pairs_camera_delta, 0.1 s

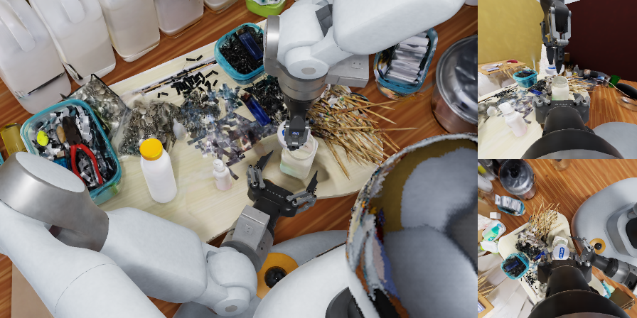R 93 -46 1181, -1 38 92, -6 92 -38, 56. L 102 7 1255, 41 -62 67, 89 42 -16, 87. Camera 1230, 0 -38 -92

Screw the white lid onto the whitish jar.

R: position x=+0 y=+0 z=+0 grip=-40 | L: position x=+4 y=-3 z=+6 rotation rx=-0.1 ry=+0.3 rz=+0.0 grip=+1
